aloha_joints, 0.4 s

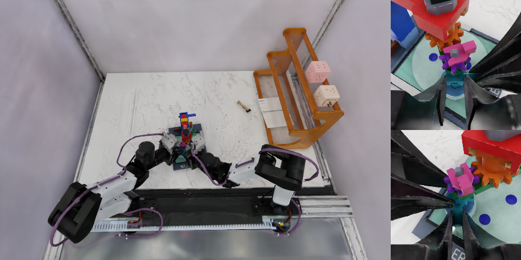R joints 67 102 34 50 24 15, 220 76 69, 71 65 -27, 64 -75 -15, 11. L joints -31 61 10 32 19 8, 235 105 83, 60 -74 -31, -78 -63 -1, 20. Camera -167 28 953, 50 0 -87, -1 -100 -1
[-0.532, 1.064, 0.176, 0.552, 0.335, 0.134, 0.23, 1.170, 1.784, 0.601, 0.878, 0.423, 0.259, 0.13]

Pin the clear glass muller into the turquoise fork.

[-0.536, 1.063, 0.178, 0.552, 0.334, 0.131, 0.00, 1.176, 1.768, 0.587, 0.874, 0.440, 0.264, 0.26]
